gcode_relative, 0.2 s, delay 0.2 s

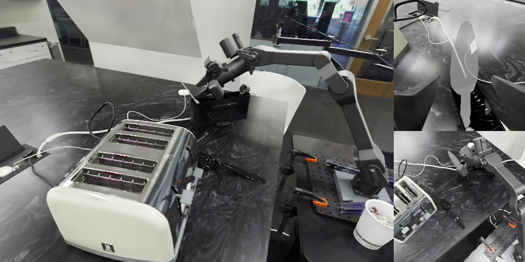R 601 -84 158, 79 21 -57, 33 -94 11, 80. Camera 361 618 468, 27 -79 -55, -94 -34 3

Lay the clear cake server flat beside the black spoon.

G91 G1 X7.3 Y2.2 Z-5.8 A0.4 B0.0 C0.1 S80.6
